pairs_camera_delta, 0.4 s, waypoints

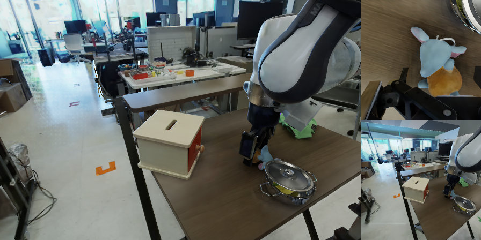R 209 104 533, 2 89 46, -70 35 -63, 89. Camera 356, -2 -89 -46

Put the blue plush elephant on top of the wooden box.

position x=+1 y=+1 z=+0 rotation rx=-0.1 ry=+0.1 rz=+0.0 grip=-40
